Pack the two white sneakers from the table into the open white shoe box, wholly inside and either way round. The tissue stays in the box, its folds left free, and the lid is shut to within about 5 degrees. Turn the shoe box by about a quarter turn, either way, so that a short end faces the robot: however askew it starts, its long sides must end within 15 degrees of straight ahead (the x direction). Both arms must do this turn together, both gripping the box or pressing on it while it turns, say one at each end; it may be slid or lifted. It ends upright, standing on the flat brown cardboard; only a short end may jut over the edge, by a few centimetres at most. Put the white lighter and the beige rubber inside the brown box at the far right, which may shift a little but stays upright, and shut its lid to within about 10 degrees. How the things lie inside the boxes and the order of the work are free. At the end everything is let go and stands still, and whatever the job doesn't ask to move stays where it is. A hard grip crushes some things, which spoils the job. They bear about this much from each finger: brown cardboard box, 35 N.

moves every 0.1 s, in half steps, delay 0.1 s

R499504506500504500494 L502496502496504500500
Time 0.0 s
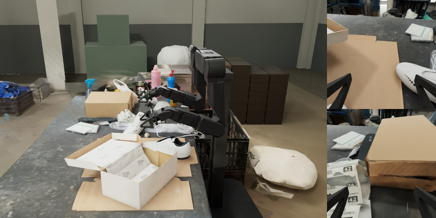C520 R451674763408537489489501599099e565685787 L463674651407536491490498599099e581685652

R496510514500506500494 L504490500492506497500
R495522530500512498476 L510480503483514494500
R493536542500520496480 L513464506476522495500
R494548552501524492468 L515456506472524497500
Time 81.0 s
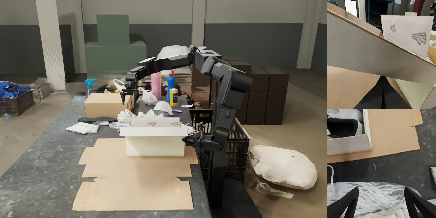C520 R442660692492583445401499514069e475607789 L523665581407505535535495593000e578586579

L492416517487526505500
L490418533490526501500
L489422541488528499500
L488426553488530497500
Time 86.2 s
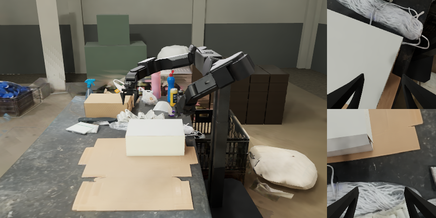C520 R442660692492583445401499514069e475607789 L523656634477580556592499538059e584566583

hold
hold
L502498504
hold
hold
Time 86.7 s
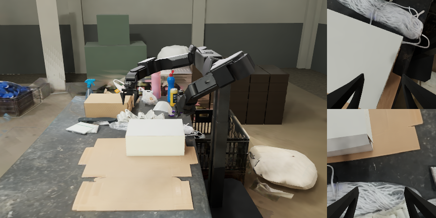C520 R442660692492583445401499514069e475607789 L524656634477580556593500538059e584565584

hold
hold
hold
hold
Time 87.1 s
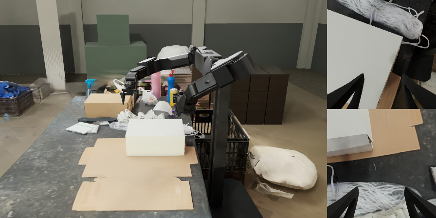C520 R442660692492583445401499514069e475607789 L524656634478580556593500538059e584565584

hold
hold
hold
hold
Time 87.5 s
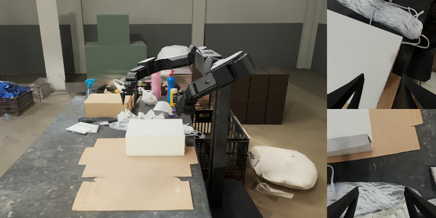C520 R442660692492583445401499514069e475607789 L524656634478580556593500538059e584565584

hold
hold
hold
hold
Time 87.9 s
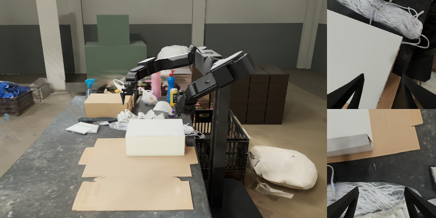C520 R442660692492583445401499514069e475607789 L524656634478580556593500538059e584565584

done
